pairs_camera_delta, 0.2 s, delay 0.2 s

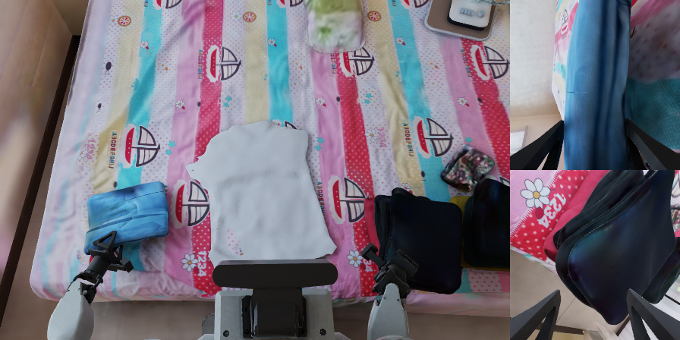R 416 283 1162, 39 -2 92, 59 -76 -27, 65. L -467 234 1341, 26 -65 71, 11 75 65, 57. Camera 1418, -1 -41 -91

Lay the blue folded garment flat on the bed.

R: grip=+1 | L: position x=-3 y=+47 z=+19 rotation rx=-2.5 ry=-1.1 rz=-0.6 grip=-39
